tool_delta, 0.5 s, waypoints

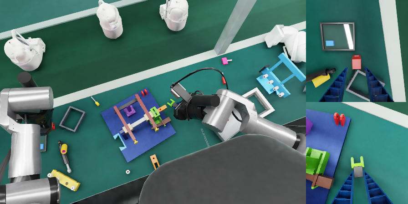R 102 840 278, -38 86 33, 66 0 75, 19. L -412 814 194, -25 97 -4, -15 0 99, 38. Camera 878, 0 94 33, 100 0 0

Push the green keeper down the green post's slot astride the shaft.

R503513503504488531481 L500500500500500500499
